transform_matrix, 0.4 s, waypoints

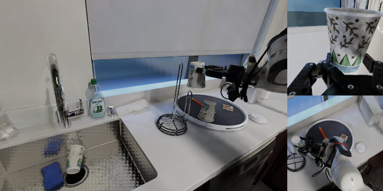R 618 80 328, 76 65 2, -65 76 1, 64. Camera 131 559 469, 83 -36 -42, -37 -93 5
matrix: 0.008 -0.655 0.756 0.618 0.015 0.756 0.654 0.080 -1.000 0.006 0.015 0.328; gripper: 0.064

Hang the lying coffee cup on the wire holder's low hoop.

matrix: 0.048 -0.636 0.770 0.634 0.005 0.771 0.636 0.080 -0.999 -0.027 0.040 0.329; gripper: 0.063
